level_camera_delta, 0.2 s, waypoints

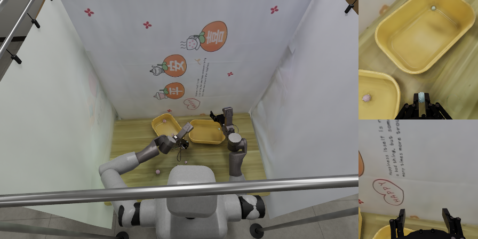R 217 1046 700, -22 28 94, 98 3 22, 70. L 25 1205 569, 45 80 40, 68 -1 -74, 10. Camera 1295, -2 85 53, 100 2 0

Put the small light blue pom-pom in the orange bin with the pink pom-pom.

L480492529503495498490
